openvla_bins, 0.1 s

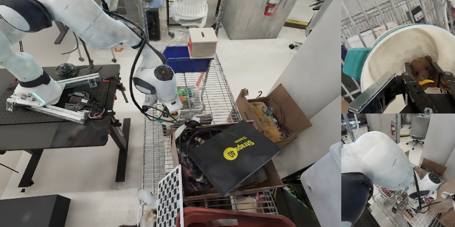R 0 -9 903, 7 40 91, 28 -89 37, 35. Camera 754, 0 -58 -81

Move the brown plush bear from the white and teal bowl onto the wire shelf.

127 123 118 128 128 128 0
